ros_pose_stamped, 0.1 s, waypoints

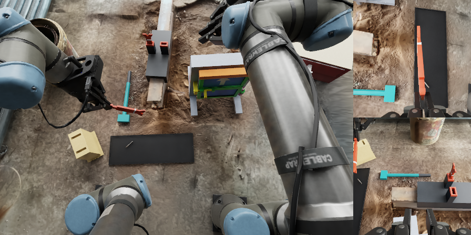R 548 -89 369, 0 71 -71, 100 1 0, 22. L 341 208 274, -17 -31 -94, -97 -13 22, 7. Camera 159 -57 831, 27 6 -96, 8 -100 -4
right_pose: {position: {x: 0.5480, y: -0.0889, z: 0.3687}, orientation: {x: -0.651, y: -0.655, z: -0.270, w: 0.271}}
right_gripper: {position: 0.0219}
left_pose: {position: {x: 0.3411, y: 0.2085, z: 0.2745}, orientation: {x: 0.752, y: -0.634, z: 0.034, w: 0.175}}
left_gripper: {position: 0.0065}

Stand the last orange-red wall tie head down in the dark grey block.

right_pose: {position: {x: 0.4581, y: -0.0453, z: 0.3445}, orientation: {x: -0.654, y: -0.653, z: -0.269, w: 0.271}}
right_gripper: {position: 0.0218}
left_pose: {position: {x: 0.4248, y: 0.1236, z: 0.2891}, orientation: {x: 0.651, y: -0.637, z: 0.279, w: 0.305}}
left_gripper: {position: 0.0003}
